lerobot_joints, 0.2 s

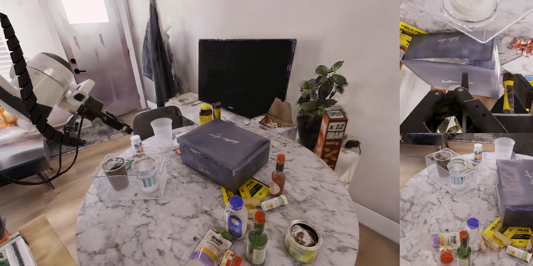R joints 28 -2 9 -144 -70 137 110, 465 213 263, 59 -35 -73, 35 92 -16, 56. Camera 152 -415 573, 66 58 -47, 63 -77 -7
{"j1.pos": 27.6, "j2.pos": -2.1, "j3.pos": 9.5, "j4.pos": -143.6, "j5.pos": -69.9, "j6.pos": 136.9, "j7.pos": 109.9, "grip.pos": 63}

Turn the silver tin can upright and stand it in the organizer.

{"done": true}
